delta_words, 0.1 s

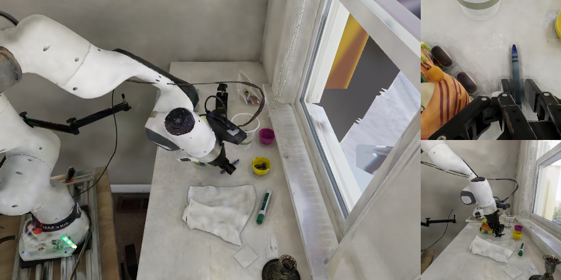R 53 728 601, 36 87 34, 66 2 -76, 25. Camera 742, 0 71 70, 100 0 0

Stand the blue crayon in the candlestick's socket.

R right 2 down 6 away 1 ccw 1 tipright 1 open 1
